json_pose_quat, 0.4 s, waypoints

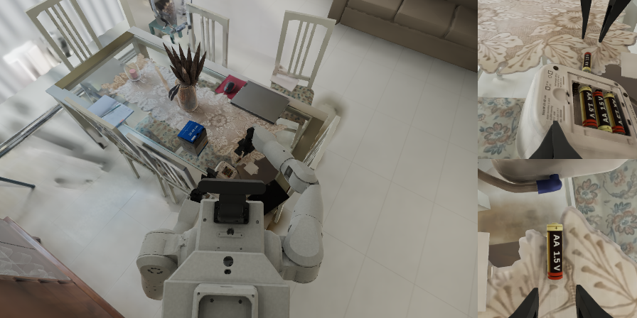R 663 -33 52, -23 30 -93, 62 78 10, 27. L 516 113 79, 84 -43 -34, -46 -89 0, 0. Camera -101 -11 1387, 48 0 -88, 3 -100 2
{"right": {"position": [0.663, -0.033, 0.052], "rotation": [0.159, -0.314, -0.930, -0.108], "gripper": 0.027}, "left": {"position": [0.516, 0.113, 0.079], "rotation": [0.134, 0.796, -0.192, 0.558], "gripper": 0.000}}

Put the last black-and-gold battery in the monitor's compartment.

{"right": {"position": [0.645, -0.016, 0.017], "rotation": [0.163, -0.315, -0.929, -0.109], "gripper": 0.029}, "left": {"position": [0.514, 0.113, 0.070], "rotation": [0.129, 0.807, -0.191, 0.544]}}
